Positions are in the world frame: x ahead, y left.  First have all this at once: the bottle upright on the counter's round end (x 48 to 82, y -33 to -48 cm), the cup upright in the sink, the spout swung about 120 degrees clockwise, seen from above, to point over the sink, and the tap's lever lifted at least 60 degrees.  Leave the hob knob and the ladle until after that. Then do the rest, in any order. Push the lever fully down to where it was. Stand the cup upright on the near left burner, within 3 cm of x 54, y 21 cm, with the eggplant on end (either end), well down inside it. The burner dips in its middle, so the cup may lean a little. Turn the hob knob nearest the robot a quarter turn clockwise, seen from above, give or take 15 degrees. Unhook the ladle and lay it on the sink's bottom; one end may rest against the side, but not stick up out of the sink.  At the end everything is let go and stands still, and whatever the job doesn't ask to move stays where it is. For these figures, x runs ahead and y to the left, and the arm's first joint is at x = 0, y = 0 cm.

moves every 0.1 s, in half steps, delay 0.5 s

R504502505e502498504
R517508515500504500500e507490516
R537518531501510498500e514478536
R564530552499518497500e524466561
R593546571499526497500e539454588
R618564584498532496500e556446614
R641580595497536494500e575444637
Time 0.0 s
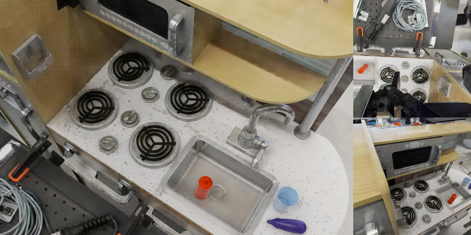C559 R427588321490599499412491547088e385525214

R660596599495538492500e591448656
R673616600495540492500e608458671
R685638596494542494500e622472682
R691660585494544494500e637492685
R695682571495546492500e648514685
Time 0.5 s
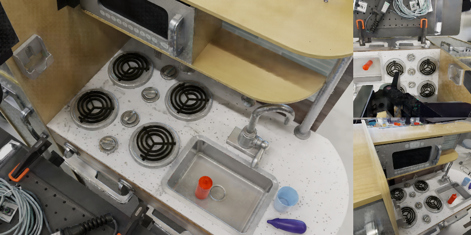C559 R442597332492600503420492559088e390520225

R642634551494532494500e613518634
R638646538495532492500e616536629
R640658530496534491500e620552622
R651686515499536490500e634572623
R651714496499536490500e646592622
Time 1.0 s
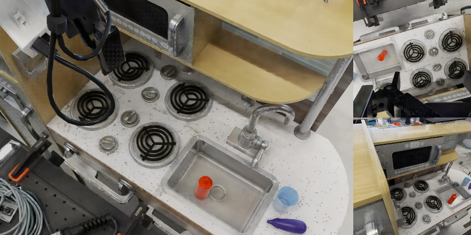C559 R473623346497600503438495578088e407515251

R637728484498536492500e649608614
R619726473500534493500e641620600
R597712469500530493500e626624582
R580690466501526494500e608620564
R565664469501522494500e590610549
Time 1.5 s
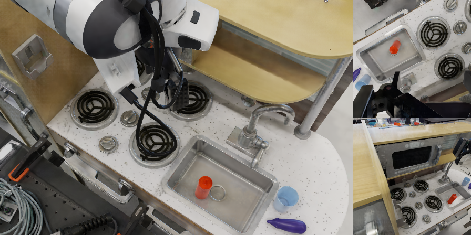C559 R497654347502600502456499590088e429523273

R551634472501518494500e572596536
R542602481501514494500e554578523
R533566492501510494500e536554514
R527532502503506495500e520532509
R522510506503502495500
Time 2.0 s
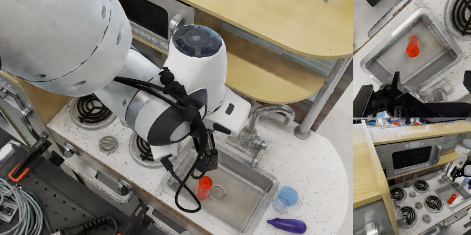C559 R512694337504600500474501597088e451541288

R518498508
R517496507
R515496506
R513498505
R512498503
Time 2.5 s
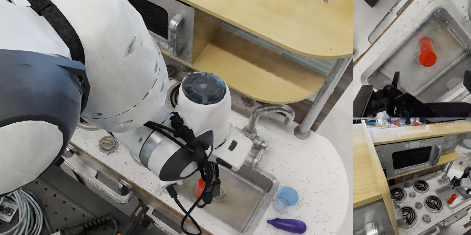C559 R515708334505600500479501598088e459552291

R508500502
R504502500
hold
hold
hold
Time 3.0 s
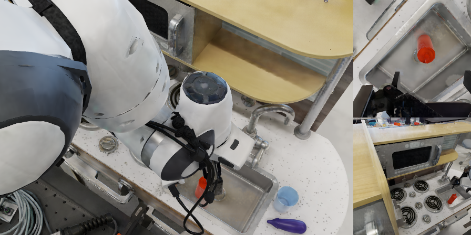C559 R517707334506600501480500598088e459552291

hold
hold
hold
hold
R499518502500500500494
R497536501500500500494
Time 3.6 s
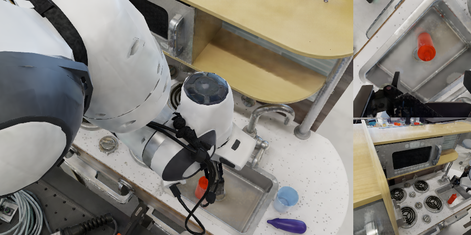C559 R517707334507600501480500598088e459553292

R497564501500500500486
R497582501498500499491
R501578503498500499493
R502574504498500499494
R506562506500500500494
R509552505
R509542505
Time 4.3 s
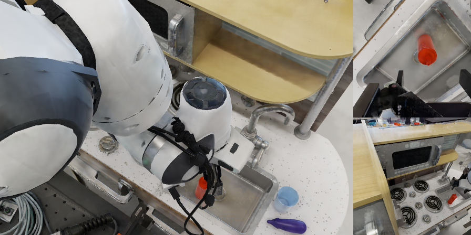C559 R516713334507600501480500598071e461557293

R507534504
R505528503
R505524503
R505522503
R504520500
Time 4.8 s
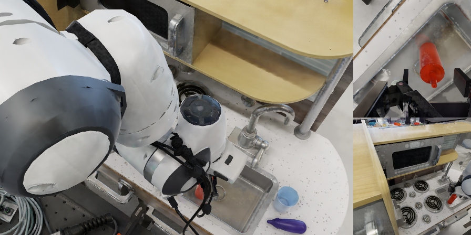C559 R516725334506600501480501598065e464567297

R504520500
R504516500
R503510502
R503504502
hold
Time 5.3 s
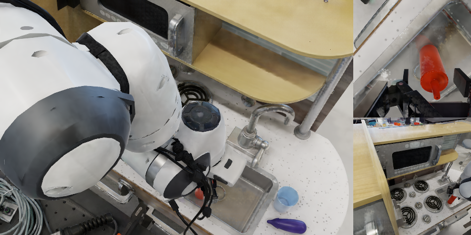C559 R516730334506600501480501598065e465571298

hold
hold
hold
hold
hold
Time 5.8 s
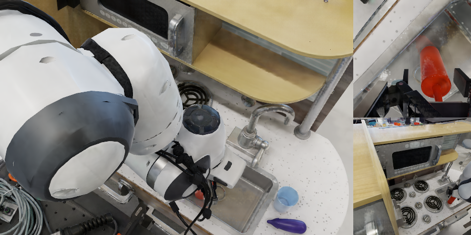C559 R517732335507600501480501598065e465573298

R500500500500500500460
R500500500500500500460
R500500500500500500460
R500500500500500500460
R500500500500500500460
R499500497500500500465
R499502497500500500466
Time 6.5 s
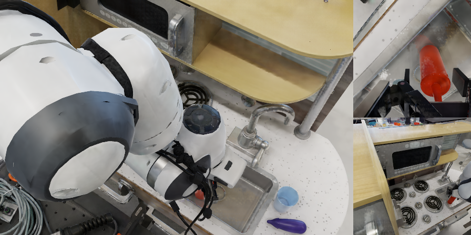C559 R517732335507600501480501598053e465573298

R499502497500500500466
R499478497500500500467
R499454497
R498410496
R495366497
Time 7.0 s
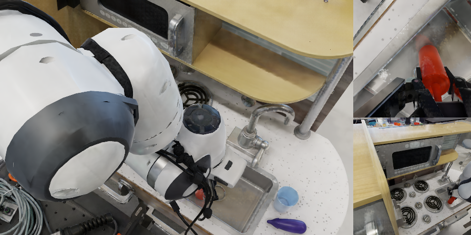C559 R517732335507600501480500598033e465572298

R501334491499496502490
R503318483497490505490
R493358477496488507490
R515378474495474509490
R537396473493460508490
R556414475494456506490
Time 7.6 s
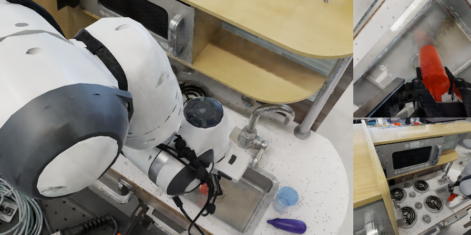C559 R520721337510599503480499598033e464566296

R569424478495456504490
R574432486497456505490
R546452493497468505490
R548460498497472505490
R554464499495474504490
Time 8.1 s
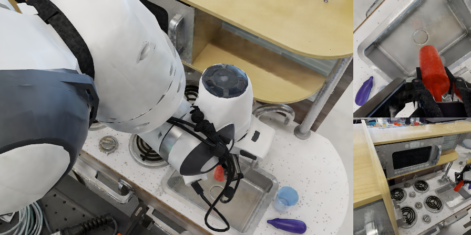C559 R529700335509600503468500595033e462552287

R569464501495472504490
R559472502497476505490
R567482500497480505490
R574492500497484505490
R585496502497486505490
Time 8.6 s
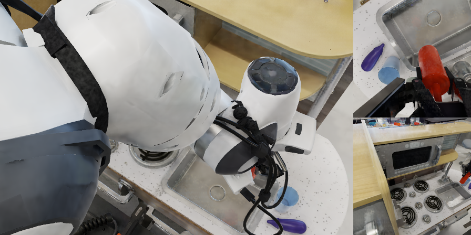C559 R542691332508600505452500588033e465550279

R569498506497488505490
R573504506499490506490
R579508507500492504490
R589512506500492504490
R572510508500494504490
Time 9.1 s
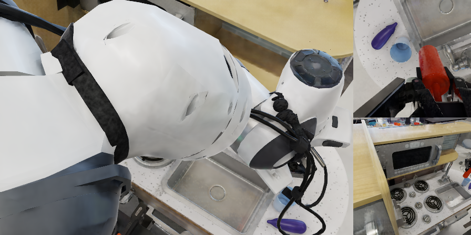C559 R555686331508600504444501583033e469554277

R557536510501494505490
R546560513501494505490
R540578515501494505490
R530562513501494505490
R521564512501494505490
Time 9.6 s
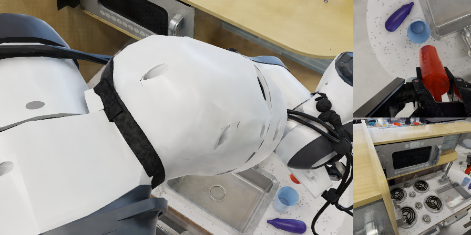C559 R570688329508600503443502582033e474564276

R513560513500494504490
R509556512500494504490
R506550510500494504490
R505540512501494503490
R506530513501494503490
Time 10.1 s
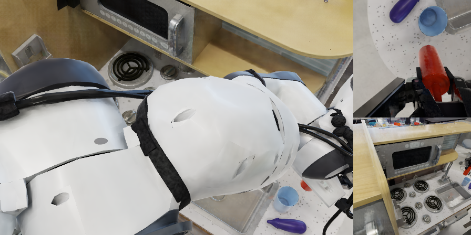C559 R576700329507600504443501582033e479578277

R505522515501494503490
R505516515500494500490
R504514514500494500490
R504514514500494500490
R506512513500494500490
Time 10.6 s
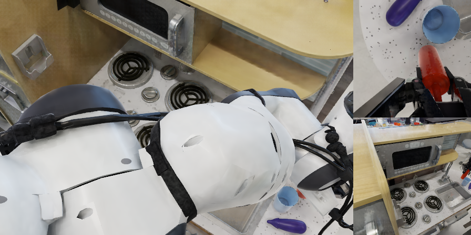C559 R576711329506600504443501582033e480587278

R506514513500494500490
R506508513500494500490
R503508511499494502490
R501508510499494502490
R499508509499494502490
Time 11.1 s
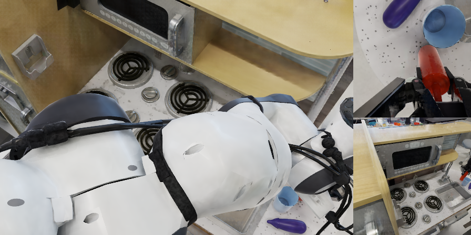C559 R576715329506600504443500582033e480591278

R498508508499494502490
R496508507499494502490
R496508507
R494508506
R494508506
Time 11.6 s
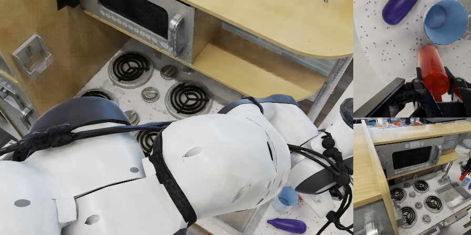C559 R577715330507600504443501582033e480593279

R498504503498496503529
R500500500498496503529
R500500500499496502529
R500498500499496502521
R502470501499496502512
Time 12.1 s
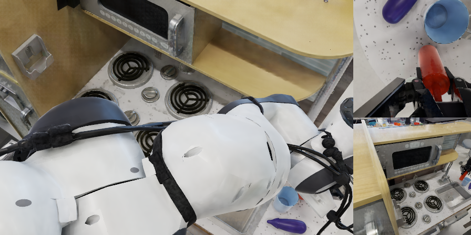C559 R578715330507600504442501582033e480593279

R503444502
R502398501
R497358501
R469358486496484507500
R439374473494474510500
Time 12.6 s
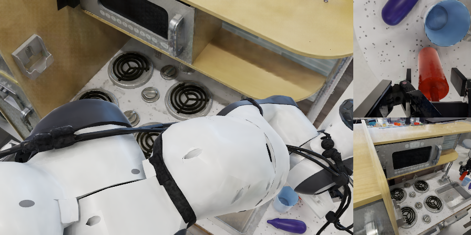C559 R577716330506600504442501581062e480592279

R416422462494464515506
R408464455492462514506
R411490454493464512505
R425496462494470510500
R437492472496474507506
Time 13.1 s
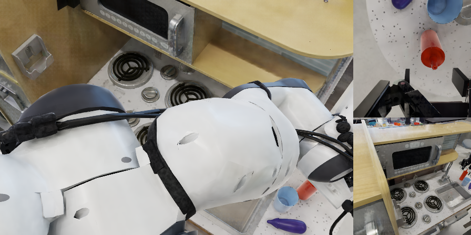C559 R581699331509600504438502579062e480584278

R451486480498478503506
R458482484499480502506
R462480486499482502500
R463480488500482500500
R466480487498484499500
